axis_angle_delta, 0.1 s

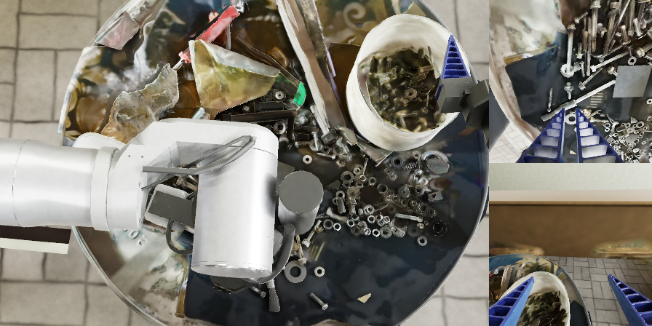R 536 -221 197, 94 15 -29, 15 -99 0, 103. L 296 39 61, 0 0 -100, 96 -28 0, 16. Camera 186 36 879, 26 2 -97, 9 -100 0

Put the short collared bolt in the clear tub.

left position: -0.1 -0.4 -0.4; rotation: 0.00 -0.01 1.00 1.4; gripper: 1.6
